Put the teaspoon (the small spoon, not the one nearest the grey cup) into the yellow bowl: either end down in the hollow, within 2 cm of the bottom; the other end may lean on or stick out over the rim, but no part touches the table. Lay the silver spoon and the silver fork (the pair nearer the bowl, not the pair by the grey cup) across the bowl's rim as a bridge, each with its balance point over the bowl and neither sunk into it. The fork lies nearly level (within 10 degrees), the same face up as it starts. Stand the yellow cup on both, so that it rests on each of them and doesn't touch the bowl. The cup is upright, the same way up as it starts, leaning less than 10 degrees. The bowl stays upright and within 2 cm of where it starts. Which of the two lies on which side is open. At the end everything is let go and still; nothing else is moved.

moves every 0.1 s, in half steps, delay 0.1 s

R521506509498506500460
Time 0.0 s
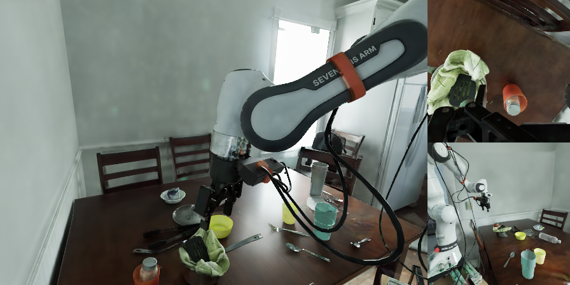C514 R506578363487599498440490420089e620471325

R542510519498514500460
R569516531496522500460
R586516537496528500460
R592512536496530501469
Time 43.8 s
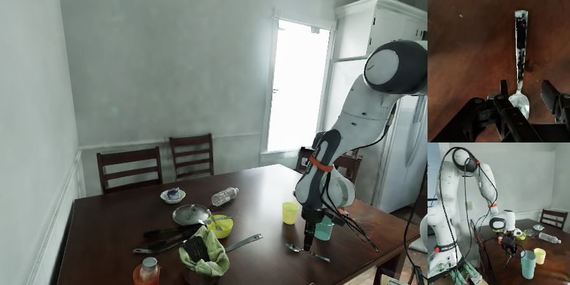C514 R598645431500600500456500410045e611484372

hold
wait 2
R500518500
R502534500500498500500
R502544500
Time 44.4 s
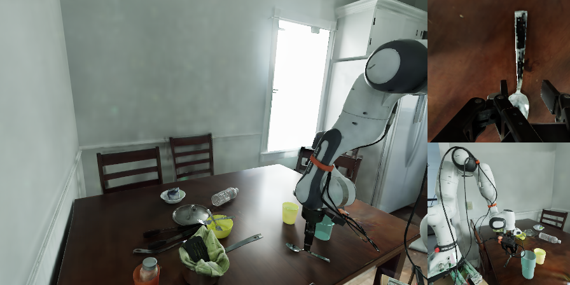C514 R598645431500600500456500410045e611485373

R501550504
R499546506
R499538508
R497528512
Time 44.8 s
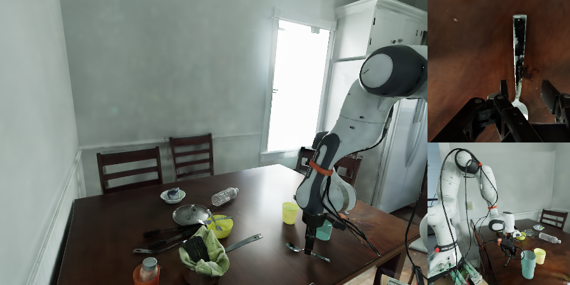C514 R599650429500600499456500410045e611486375

R496522516
R496518516
R496516518
R496516516
R496516516
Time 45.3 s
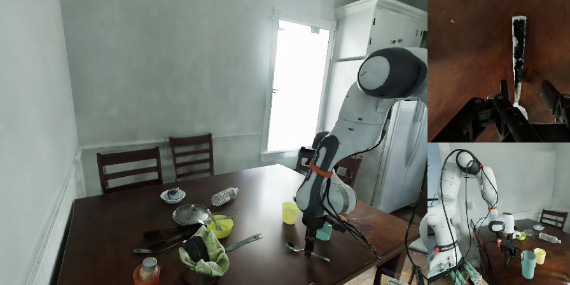C514 R599650429500600500457500410045e610488377

R496516514500498500460
R499512510500498500460
R499508506500500500460
R500502502500500500468
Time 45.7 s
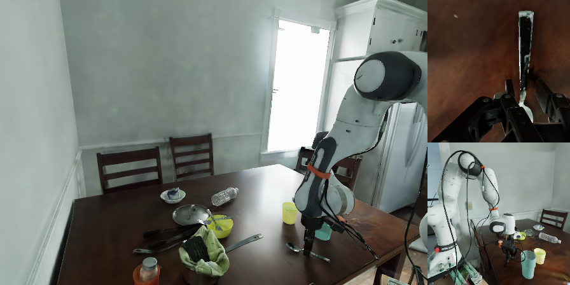C514 R598653431500600500457500410023e610489378

R500498500500500500478
R500496498500500500487
R500494498500500500493
R500494498500500500493
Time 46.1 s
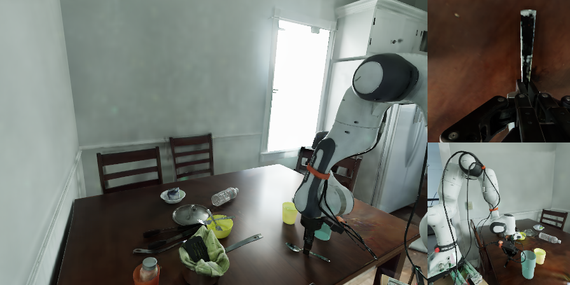C514 R598653431500600500457500410008e610489379

R500494498500500500493
R500494498
R500496498
R500496498
R500496498
R500472498
R498448498
R486426500500496500493
R476412497498492500493
R456414498496484500493
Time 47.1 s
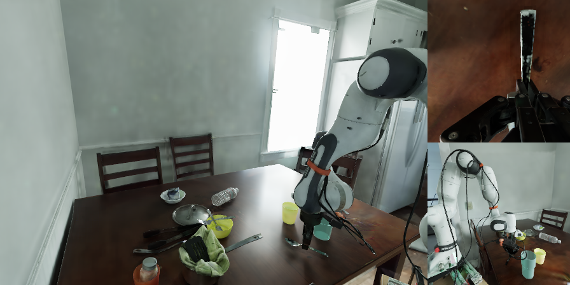C514 R596646434499600502458501409008e611486374

R442424499496476498493
R429440503497472496493
R422452510497470496493
R417466516497468496493
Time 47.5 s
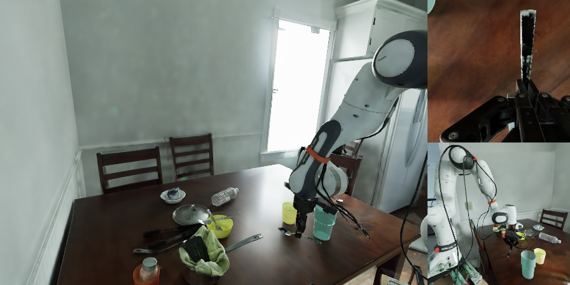C514 R587635435499600502469501405008e611481367

R417472522497468496493
R416482524497468494493
R416488528495468493493
R414498529495468493493
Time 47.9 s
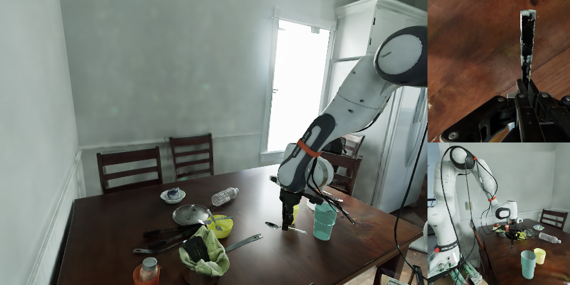C514 R573630438499600502483502401008e608481365

R411508531495470493493
R411516533497470494493
R411520535497470494493
R411522535495468493493
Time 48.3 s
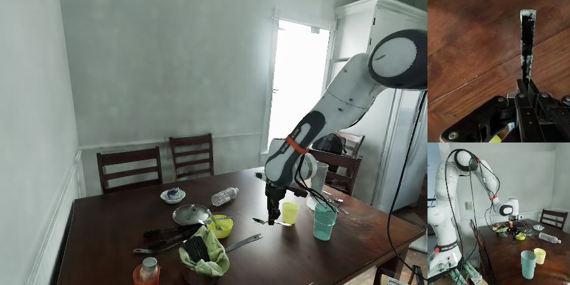C514 R560628442499600502498502400008e604483368

R409522537495468493493
R409522537497468494493
R408522539497470494493
R409522537497470492493
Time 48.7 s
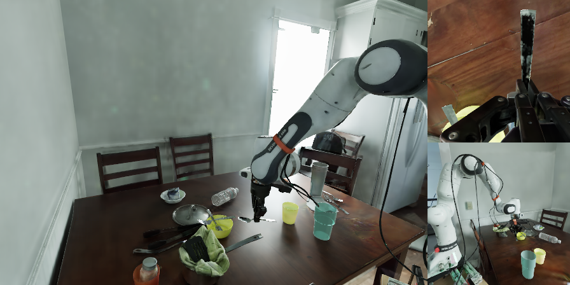C514 R546628446498600502513502401008e600488372

R409522537497470492493
R408522539497470492493
R408522539497470492493
R413524537497470492493
